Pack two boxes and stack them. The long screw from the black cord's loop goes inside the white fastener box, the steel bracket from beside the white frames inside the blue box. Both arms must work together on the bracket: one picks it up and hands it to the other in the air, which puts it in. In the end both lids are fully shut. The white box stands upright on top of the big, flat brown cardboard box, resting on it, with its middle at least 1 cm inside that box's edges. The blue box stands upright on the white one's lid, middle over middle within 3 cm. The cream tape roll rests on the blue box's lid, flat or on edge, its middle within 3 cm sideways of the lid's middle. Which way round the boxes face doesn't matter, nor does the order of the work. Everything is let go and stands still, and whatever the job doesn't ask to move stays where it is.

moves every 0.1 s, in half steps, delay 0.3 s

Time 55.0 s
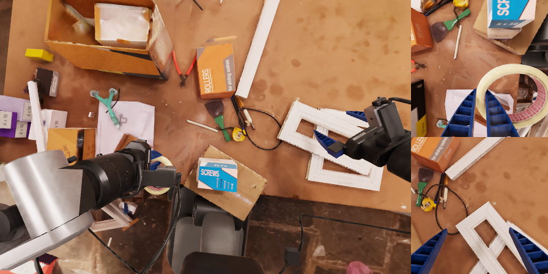C592 R590628256476587543587500549102e633543169 L467631231526596506493508401013e394554193

L592482490504504498490e577498571
L562486492e551474551
L524494502
L508498501
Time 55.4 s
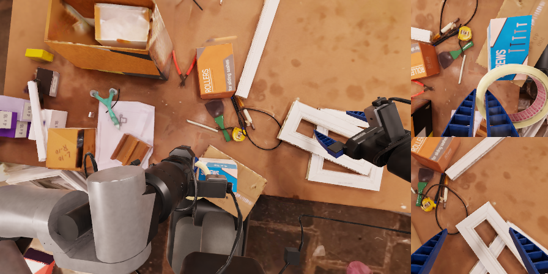C592 R590628256476587543587500549102e633543169 L496626228529595508492511401013e412569214

hold
hold
hold
L520510499498500494490
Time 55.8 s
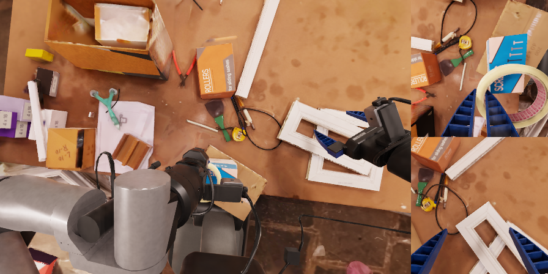C592 R590628256476587543587500549102e633543169 L501625227529595508490512401013e418567219

L540522493495502488490
L543534489491502487490
L541538489491502489490e508504503
L522532495494500494490e502488506
L500524502
L496512504502500500520
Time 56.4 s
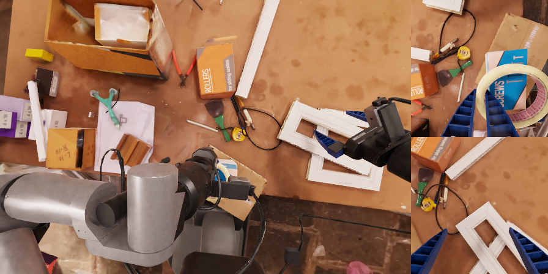C592 R590628256476587543587500549102e633543169 L509629226537593504490509401013e419571219

L498504500500500500520
L498502498500500500515
hold
hold
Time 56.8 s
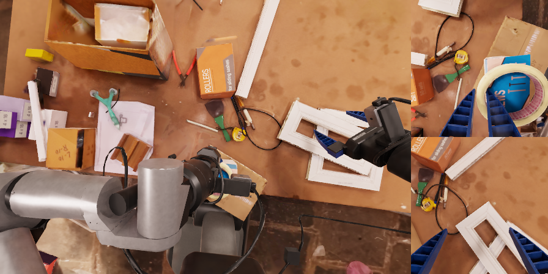C592 R590628256476587543587500549102e633543169 L511633226538592503490508401023e420570220

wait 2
L500470500
L498440500
L479412523502500500540e478424505
L456402539502500500540e459408491
